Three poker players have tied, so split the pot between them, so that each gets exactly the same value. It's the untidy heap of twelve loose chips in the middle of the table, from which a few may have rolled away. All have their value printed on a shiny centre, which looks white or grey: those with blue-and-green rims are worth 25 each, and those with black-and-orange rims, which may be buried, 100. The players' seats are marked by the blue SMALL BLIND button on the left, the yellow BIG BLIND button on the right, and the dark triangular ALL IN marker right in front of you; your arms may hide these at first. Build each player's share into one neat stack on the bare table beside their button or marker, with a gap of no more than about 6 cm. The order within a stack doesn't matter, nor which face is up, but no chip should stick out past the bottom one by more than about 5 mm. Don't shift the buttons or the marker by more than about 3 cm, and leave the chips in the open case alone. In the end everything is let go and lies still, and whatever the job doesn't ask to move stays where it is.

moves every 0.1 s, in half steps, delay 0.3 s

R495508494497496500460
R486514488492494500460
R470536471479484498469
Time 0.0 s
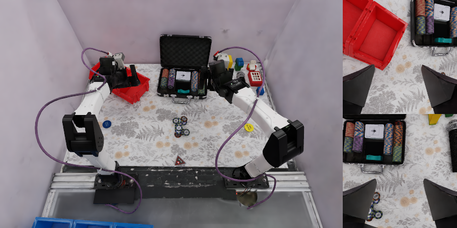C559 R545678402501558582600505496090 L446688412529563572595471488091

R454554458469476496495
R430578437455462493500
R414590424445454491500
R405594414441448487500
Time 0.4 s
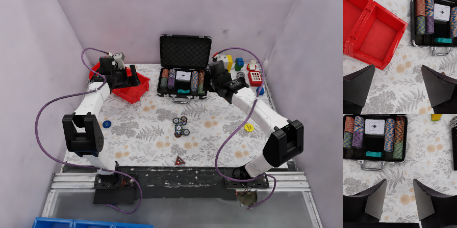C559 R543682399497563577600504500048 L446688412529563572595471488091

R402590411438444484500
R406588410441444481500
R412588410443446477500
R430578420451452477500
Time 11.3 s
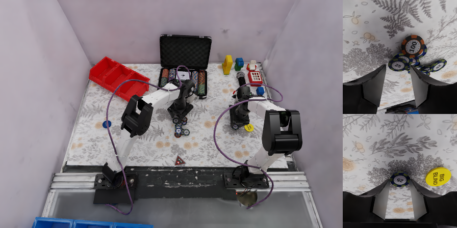C559 R582731371500598522600500500038 L505729380510599504574495433048

R500514492 L496506498
R499514490 L496504498
R499514490 L496504498
R497512491 L496504498
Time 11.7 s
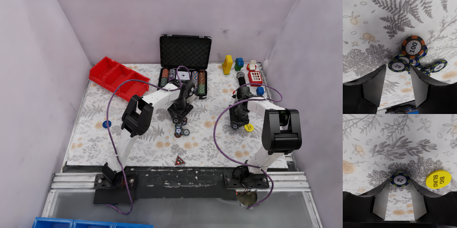C559 R582731371500597522600500500038 L505729379509600503574495433048

R497508494 L496504498
R497502497 L496504498
R497502497 L497504500
R497502497
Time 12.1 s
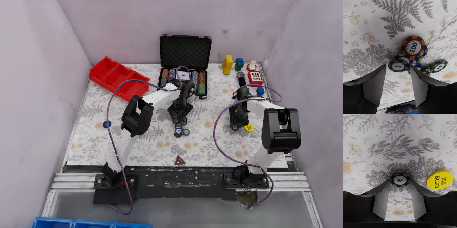C559 R582733371500598521600500500038 L504729379509600503574496433048

R500502497
R500502497
hold
R497502497
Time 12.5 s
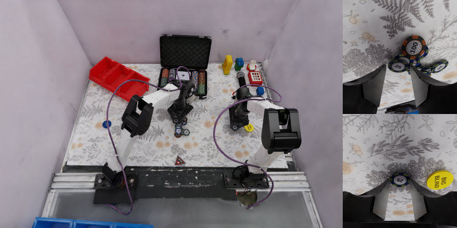C559 R582733371500598521600500500038 L504730379509600503574496433048

R497502497
hold
hold
L501502499
L501504499
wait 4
R500502497499500499514 L499502499499500501479
R500502497499500499513 L499502499499500501479
R501502499499500499511 L499502499499500501484
R506500500 L499502499500500500489
R506500500 L499500499500500500489
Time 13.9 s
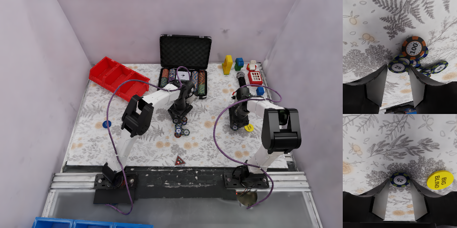C559 R581733370499598520600501501049 L504730379509600503574496433038

R506500500 L499502499500500500489
R506500500
R506500500
R506500500
R506478500 L499484499
R506458500 L500466500
R496432501 L499446499
R487408507500504500500 L500428500
R461400526506506503500 L491422503501496499490
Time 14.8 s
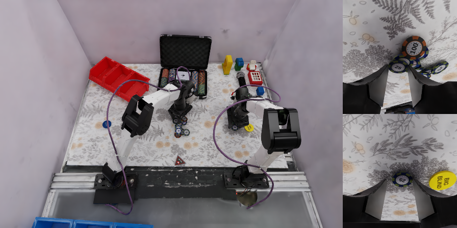C559 R581733370499598520600501501050 L504730379509600503574496433038

R438402531507508504500 L479428501501492499490
R404426527503512506500 L439446494501478501490
R386448522497516508500 L410450495503466500490
R375466525494520511500 L364448496507448499490
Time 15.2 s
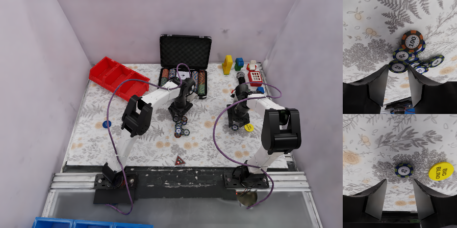C559 R579726370499599516600501502050 L504725379508600503575496434038

R371476526493524513500 L347444510514436495490
R368474529493526515500 L338446515517430495490
R363468533495526515500 L337454517518428496490
R360466533494526517500 L338464515517428498490
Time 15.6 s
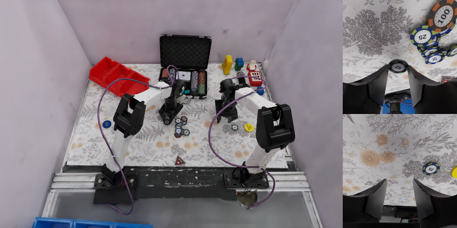C559 R560722373496599511600504500050 L485724374502600497587497451038

R361466530494526517500 L334472508516428499490
R363476527494526517500 L339476507514430500490
R369484525494526517500 L343480508514434500490
R389494522495522515500 L368488509513446502490
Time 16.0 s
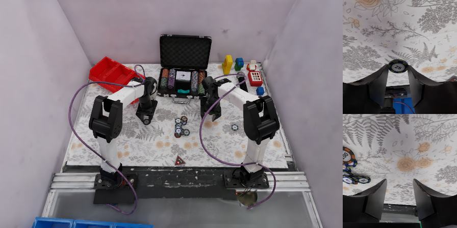C559 R539723377491599507599509494050 L457722373501600501599499488038

R405498521495520513500 L389494508511454503490
R430494519500518511500 L426494509511470503490
R446488521501514510500 L450490511511480503490
R466476519504512510500 L473484515513490502490
